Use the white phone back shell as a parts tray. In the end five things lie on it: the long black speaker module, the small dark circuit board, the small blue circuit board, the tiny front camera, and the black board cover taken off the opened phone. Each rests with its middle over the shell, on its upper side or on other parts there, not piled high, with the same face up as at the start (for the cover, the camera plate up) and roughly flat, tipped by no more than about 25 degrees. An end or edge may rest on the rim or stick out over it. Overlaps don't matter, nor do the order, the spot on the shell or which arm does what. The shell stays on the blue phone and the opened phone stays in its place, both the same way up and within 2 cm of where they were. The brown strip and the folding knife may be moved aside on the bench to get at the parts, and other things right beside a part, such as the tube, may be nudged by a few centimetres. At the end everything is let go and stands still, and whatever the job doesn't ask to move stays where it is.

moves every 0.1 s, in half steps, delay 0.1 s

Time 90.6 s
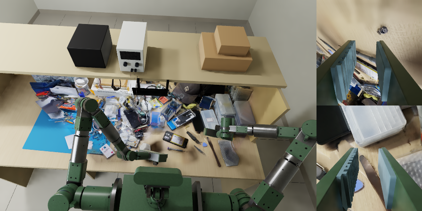C556 R595779380510588546597501477021e651664325 L517791348564573525423558529021e425680367

L500504500434428477500e437604544
L500506500436428478500
L502506500436428478500
L500508500433424495500
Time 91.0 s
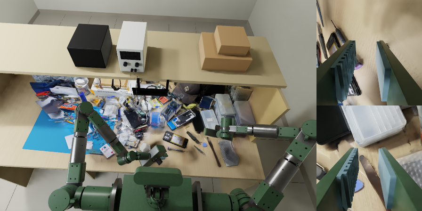C556 R595779380510588546597501477021e651664325 L518792347564573524440567455022e415697375

L498508500428422515500
L502504499433418520500
L502504500439414522500e552478488
L501506496449410524500e556496489
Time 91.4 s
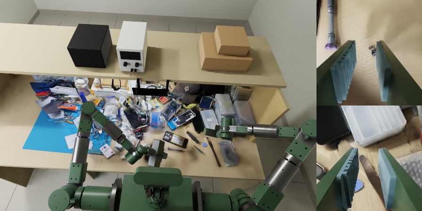C556 R595779380510588546597501477021e651664325 L517793348543589517485525405022e420696374

L501508496452406527500
L501508496469444533500
L501508496482482539500
L501504496490496522500
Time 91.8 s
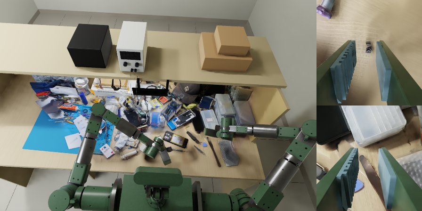C556 R595779380510588546597501477021e651664325 L518795348514599506534501406022e433695371

L501502496497500505500
hold
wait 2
L500514502499506504500
L501532504498510508500
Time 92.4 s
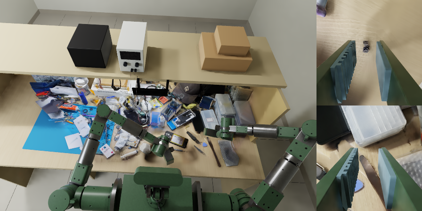C556 R595779380510588546597501477021e651664325 L518795347507600503535501406022e438695369

L502530500499506506500
L500522498
L500514500
L500508500
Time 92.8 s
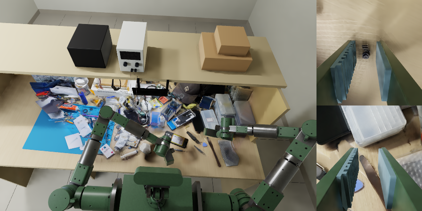C556 R595779380510588546597501477021e651664325 L518800348504600502530500405022e441699370

L500506500
L500504500e495516505
L500502498500500500485e495514505
L500502498500500500485
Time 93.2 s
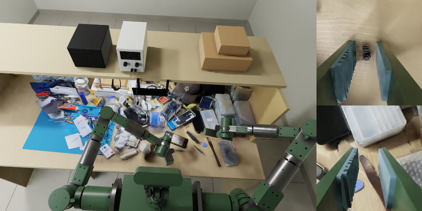C556 R595779380510588546597501477021e651664325 L518801348504600502530500405016e441701370

L501500502
hold
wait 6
L500474502
L501448504
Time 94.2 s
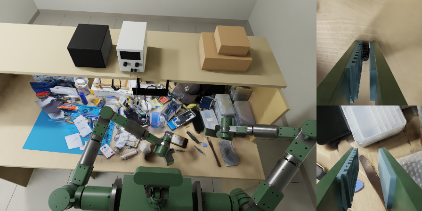C556 R595779380510588546597501477021e651664325 L518801348504600502530500405008e440701370

L513436530501492494500
L521430555504486491500
L531452582507480489500
L541476601509476488500
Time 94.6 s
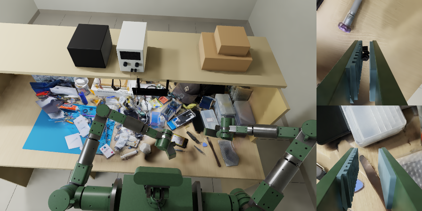C556 R595779380510588546597501477021e651664325 L522788356508600504537501407008e438695370

L543492608509474488500
L543498608507476487500
L543500606507476487500
L543500606510476486500
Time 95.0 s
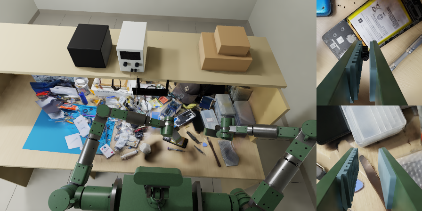C556 R595779380510588546597501477021e651664325 L531786380516598513554502416008e438697370

L543500606510476486500
L543500606507476487500
L540502597507478489500
L536504587507480489500
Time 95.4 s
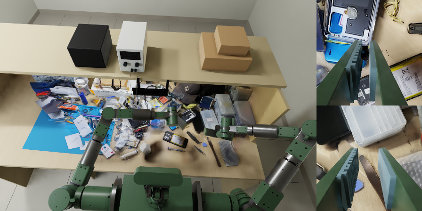C556 R595779380510588546597501477021e651664325 L540785403522595523569501428008e444702369

L530508569504488493500
L525512558501494496500
L517520537
L511524521
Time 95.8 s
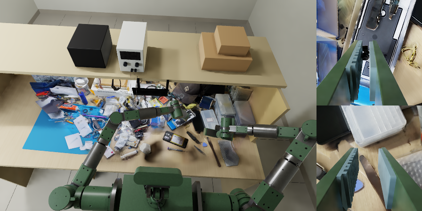C556 R595779380510588546597501477021e651664325 L546787419525593528575500434008e451709367

L506516508
L502504500
hold
hold
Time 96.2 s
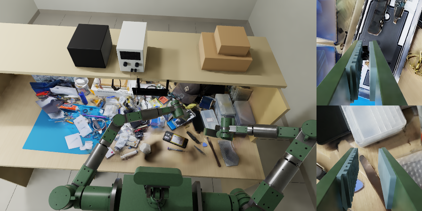C556 R595779380510588546597501477021e651664325 L547790420525593528575500434008e454712366

L506510500
L512518503
L510522501
L506520500
L502520499
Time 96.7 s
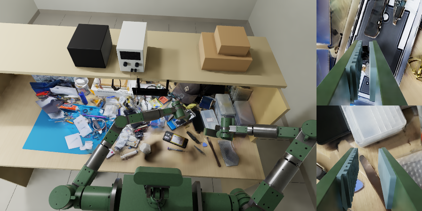C556 R595779380510588546597501477021e651664325 L549793421525593528575500434008e456715365

L500520498
L500514500
L500508500
L500504500500500500507
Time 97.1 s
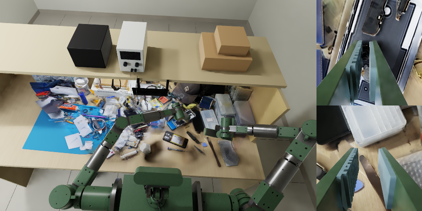C556 R595779380510588546597501477021e651664325 L549797421525593527575500434008e457717365

L500500500500500500507
hold
hold
hold
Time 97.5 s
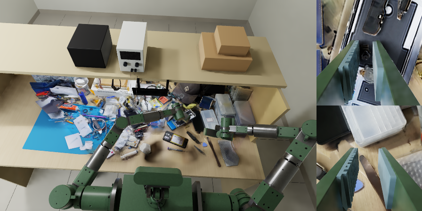C556 R595779380510588546597501477021e651664325 L549797421525593528575500434015e457717365

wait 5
L499474498
L497448495
L487434470500498502500
L474430446497496503500
L460452422495494505500
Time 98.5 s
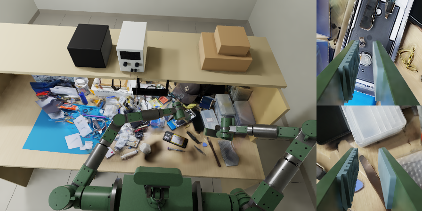C556 R595779380510588546597501477021e651664325 L547787415523593527575501434015e453709366

L448478404493490504500
L438490404490492506519
L428494410490490506519
L415498421490488506505
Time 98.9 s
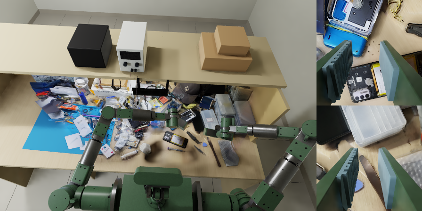C556 R595779380510588546597501477021e651664325 L535783395518596522580499440031e441697369

L407498429492490506500
L400498438492490506500
L397498443490490506500
L392498446490490506500
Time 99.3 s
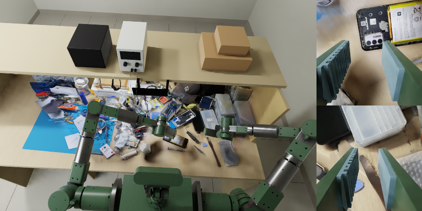C556 R595779380510588546597501477021e651664325 L515783379511598517585499447034e427689370

L393498448490488506500
L391498456490488506500
L388498463490490506500
L385500475490488506500
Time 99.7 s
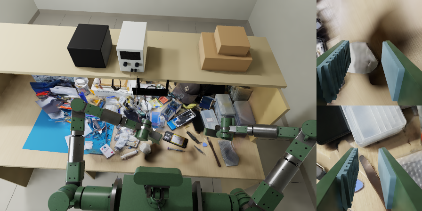C556 R595779380510588546597501477021e651664325 L491783368506599510589499454034e408685371

L383500483490488506500e403486486
L393510490490490506500e411496484
L406522495493492504500
L435540498498494501500
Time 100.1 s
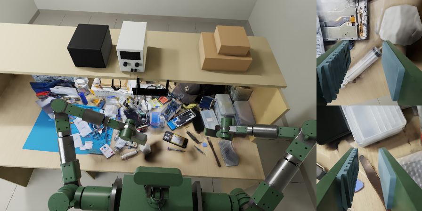C556 R595779380510588546597501477021e651664325 L470783365501600504592500461034e391684369

L459552498
L480548499
L494540499
L499520498
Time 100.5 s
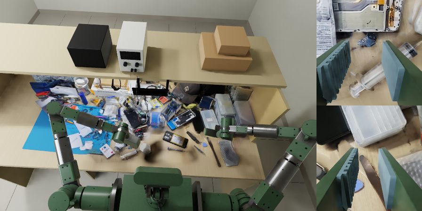C556 R595779380510588546597501477021e651664325 L459793364500600503593501463034e382690369

L500504500
hold
hold
L502516500
L503530503500498500500
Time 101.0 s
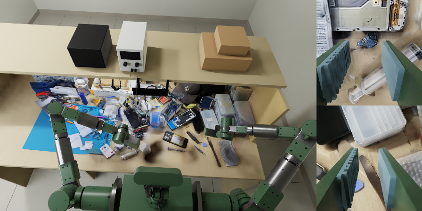C556 R595779380510588546597501477021e651664325 L459796364500600502593501463034e382692370

L501528502
L502520500
L502514500
L500508500
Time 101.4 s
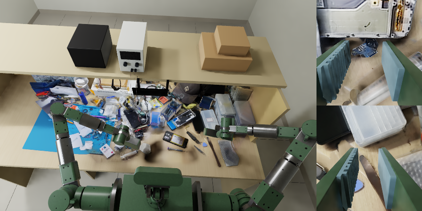C556 R595779380510588546597501477021e651664325 L460800364500600503593501464034e383695371

L500506500
L500506500
L500502500500498500485
L500502500500498500485
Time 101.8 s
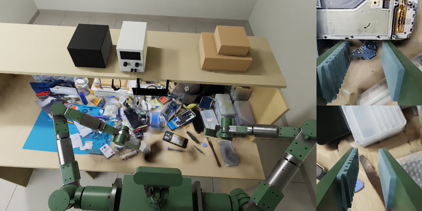C556 R595779380510588546597501477021e651664325 L460801364501600503593500464030e384696371

L500502500500500500492
L500500500500500500493
L500500500500500500493
hold
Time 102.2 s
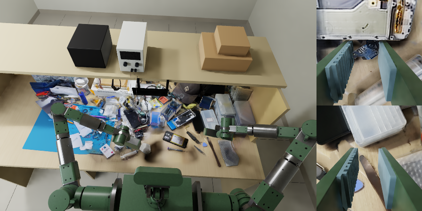C556 R595779380510588546597501477021e651664325 L460801364501600503593500464026e384696371

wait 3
L499496498
L498492493
L499468496
L502444499
L524424504502504499490
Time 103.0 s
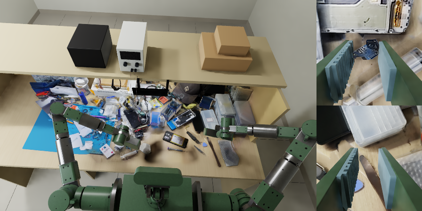C556 R595779380510588546597501477021e651664325 L460798363500600502594501465026e384693370

L544412505503506497490
L579440507508514494490
L609468511510520492490
L618486515510522492490
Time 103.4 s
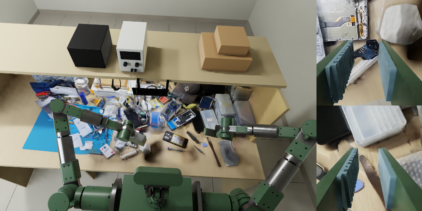C556 R595779380510588546597501477021e651664325 L473783365504600506591499458026e391684369

L620496522511522490490
L618502532511520490490
L613502541510520492490e584508503
L609500550510520492490e578510501
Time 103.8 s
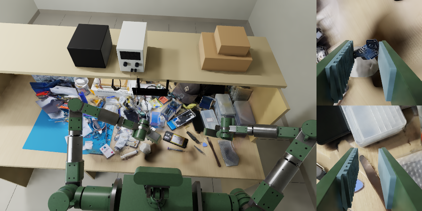C556 R595779380510588546597501477021e651664325 L498782371512598513583497444026e410685371

L608500556511520490490
L605502557511522490490
L605502559510522492490
L601502565510520492490
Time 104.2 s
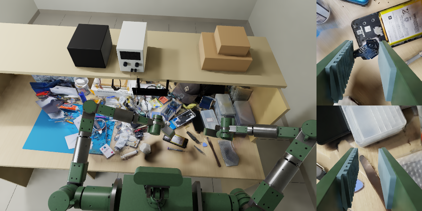C556 R595779380510588546597501477021e651664325 L522781384522596518572497430026e425690371

L596502570511520490490
L587502580511520490490
L582502585510518492490
L572506584508516492490
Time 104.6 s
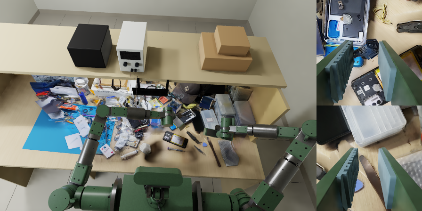C556 R595779380510588546597501477021e651664325 L542781401531592522559499419026e438700371

L563510578506514493490
L547526559503506497490
L537538542
L523538524
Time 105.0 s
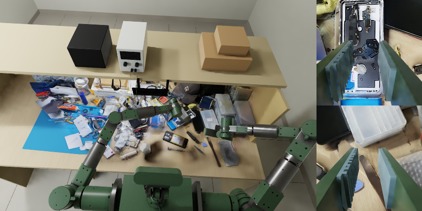C556 R595779380510588546597501477021e651664325 L554784417537590524552501415026e450711368

L511540507
L504524499
L500506498
hold
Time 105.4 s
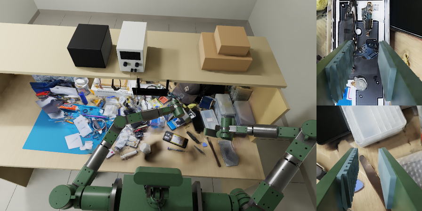C556 R595779380510588546597501477021e651664325 L556791419537590523553500415026e455717366

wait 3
L500508502
L501518502
L501522502
L500520500
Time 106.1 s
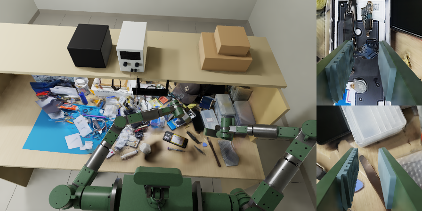C556 R595779380510588546597501477021e651664325 L556793419537590523553500415026e455718366

L500514500
L500508500
L500504500500500500514
L500502498500500500507
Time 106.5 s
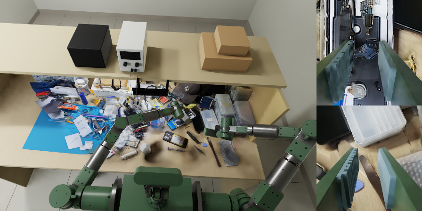C556 R595779380510588546597501477021e651664325 L556795419537590523553500415030e455720366

hold
hold
hold
hold
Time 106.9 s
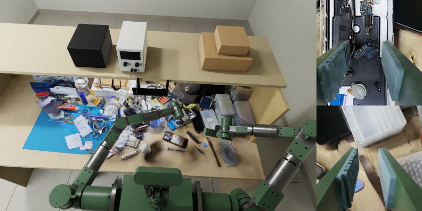C556 R595779380510588546597501477021e651664325 L556795419537590523552500415033e455719366

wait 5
L495478495
L488454489
L469454469499512504540
L450462452500524508540
L441480446500542516527
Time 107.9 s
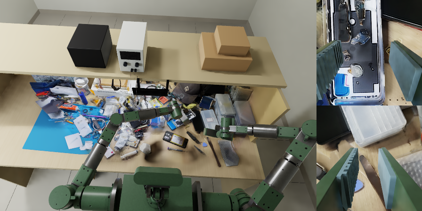C556 R595779380510588546597501477021e651664325 L552789413536591520546501411060e449713368

L440492442498558522507
L441496438497560522500
L441500438498558524500
L441502440498560524500
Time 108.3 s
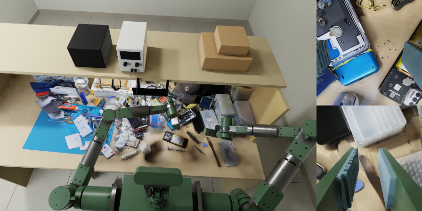C556 R595779380510588546597501477021e651664325 L539787400526596506505505400076e441709371

L441504440498560522500
L449514448498546518500
L459520457499536514500
L473526475500518508500
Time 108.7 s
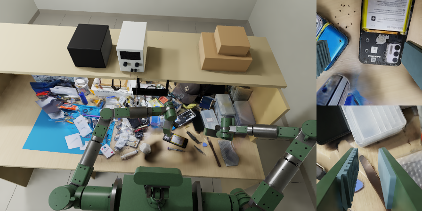C556 R595779380510588546597501477021e651664325 L527789388511599497464501407076e439708372

L486530488
L495518495
L499504498
L500500500
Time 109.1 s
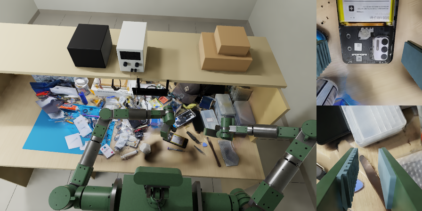C556 R595779380510588546597501477021e651664325 L524793385509600496460499409076e437710373

hold
L499518506
L496534509
L497530503
L500520500
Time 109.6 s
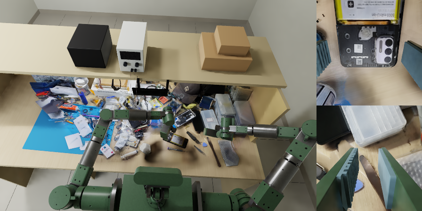C556 R595779380510588546597501477021e651664325 L524796386509600496460499408076e437712373

L500514500
L500508500
L500506500
L500506500
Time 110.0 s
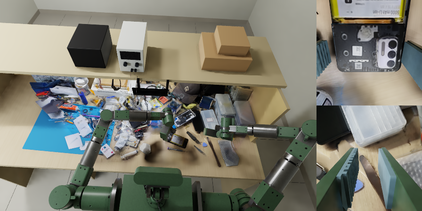C556 R595779380510588546597501477021e651664325 L524799386509600496460499408076e437714373

L500502500500500500480
L500500500500500500480
L499500504500500500490
L500498502500500500490
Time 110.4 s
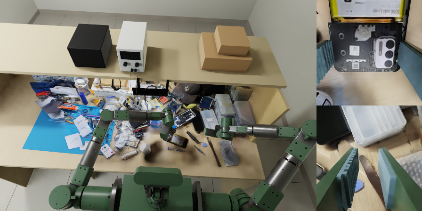C556 R595779380510588546597501477021e651664325 L524799386509599495460499408067e437714373

L500500500500500500490
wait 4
L501476502500494498490
L503452505500488498490
L515444522500464494490
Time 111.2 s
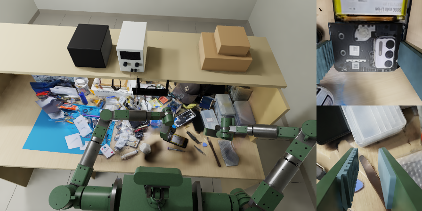C556 R595779380510588546597501477021e651664325 L524799386509600496462500408067e437713373

L526444537501442490490
L535462550502438490490
L541478558502438492490
L543490560500438492490
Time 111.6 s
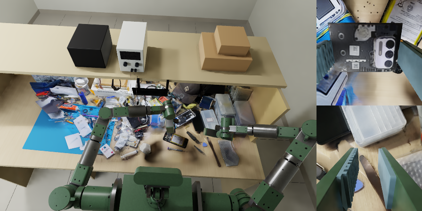C556 R595779380510588546597501477021e651664325 L529787394516599501499501400067e437707372

L543500560501440490490
L538508553502448492490
L535510548502454492490
L525518531501476496490
